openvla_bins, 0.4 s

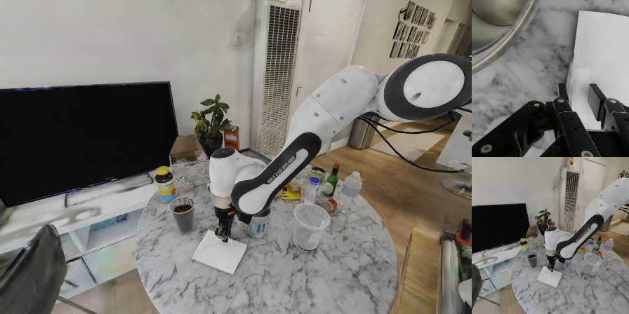R -34 291 694, 1 88 47, -31 45 -84, 28. Camera 606, 0 -89 -46

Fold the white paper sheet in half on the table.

128 127 128 128 129 129 100
